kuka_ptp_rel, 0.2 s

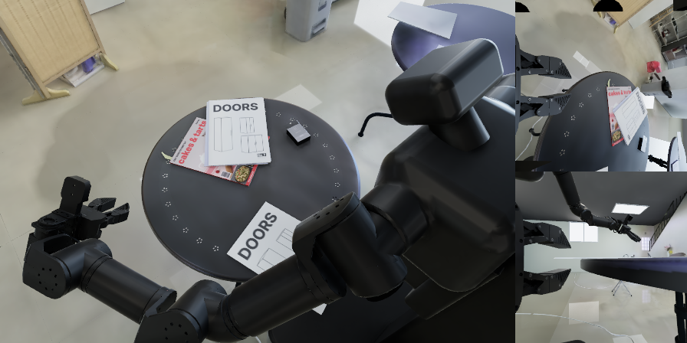R joints 44 -23 15 -103 -62 34 51, 74 18 1, 27 96 0, 0 0 -100, 43. L joints -33 49 -3 -57 -3 2 -84, 539 444 139, 41 -58 -71, -88 -46 -13, 31. Camera -59 484 981, 43 -38 -82, -66 -75 0

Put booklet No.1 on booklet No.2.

R: PTP_REL {A1 -0.50, A2 0.77, A3 0.54, A4 -0.01, A5 0.18, A6 0.15, A7 -0.83}
R: GRIP(42.3)
L: PTP_REL {A1 -0.03, A2 0.88, A3 -1.53, A4 -0.07, A5 1.78, A6 0.03, A7 0.89}
L: GRIP(31.9)
